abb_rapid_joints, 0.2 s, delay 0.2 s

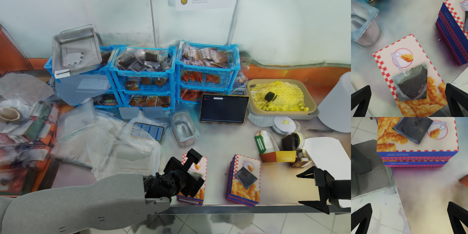R joints -3 -98 55 114 -38 6 26, 311 -394 190, 19 58 -79, 95 -30 1, 90. L joints 35 51 -82 -129 74 32 -46, 365 11 214, 50 -42 -76, -65 -76 0, 88. Torso joints -103. Base. Head 0 55. Camera 161 60 849, 58 0 -82, 0 -100 0
T_ROB_R: MoveAbsJ [-3.0,-97.8,54.6,113.5,-38.1,6.2,26.4], vmax, fine, tool0;
T_ROB_R: g_MoveTo 89.8;
T_ROB_L: MoveAbsJ [34.8,51.3,-82.3,-129.3,74.2,32.2,-46.4], vmax, fine, tool0;
T_ROB_L: g_MoveTo 87.8;
Set_torso [-103.1];
Set_base [0.0,0.0,0.0];
Set_head [0.0,54.6];

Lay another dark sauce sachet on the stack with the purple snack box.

T_ROB_R: g_MoveTo 90.0;
T_ROB_L: MoveAbsJ [34.5,53.3,-82.3,-131.0,74.5,32.3,-46.8], vmax, fine, tool0;
T_ROB_L: g_MoveTo 89.8;
Set_head [0.0,54.7];
